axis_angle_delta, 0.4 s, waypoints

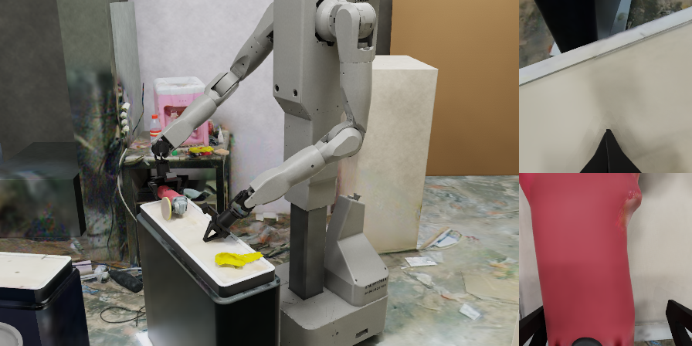R 510 -357 717, 4 30 -95, 100 -7 2, 89. L 536 59 694, 65 -31 -69, -43 -90 0, 0. Base. Camera 1284 1547 1559, -52 -78 -34, -83 55 0

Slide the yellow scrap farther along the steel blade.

right position: -1.2 0.9 2.0; rotation: 0.42 0.67 0.61 2.2; gripper: 9.0
left position: -0.8 -0.3 0.4; rotation: 0.06 0.95 -0.30 3.1
base: 0.0 0.0 0.0
